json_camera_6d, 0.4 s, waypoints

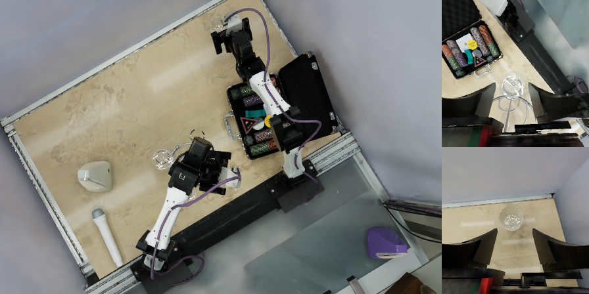R 22 -419 1464, -38 -78 50, 91 -42 3, 87. L -2 82 1324, 66 12 74, -14 99 -4, 81. Camera 1572, 1 -6 -100
{"right": {"position": [0.022, -0.419, 1.464], "rotation": [-0.192, -0.463, -0.865, 0.905, -0.425, 0.026], "gripper": 0.087}, "left": {"position": [-0.002, 0.082, 1.324], "rotation": [0.740, 0.077, -0.668, -0.136, 0.990, -0.037], "gripper": 0.081}}

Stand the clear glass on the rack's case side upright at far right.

{"right": {"position": [0.022, -0.419, 1.464], "rotation": [-0.192, -0.463, -0.865, 0.905, -0.425, 0.026], "gripper": 0.087}, "left": {"position": [-0.004, 0.083, 1.323], "rotation": [0.744, 0.074, -0.664, -0.135, 0.990, -0.041], "gripper": 0.043}}
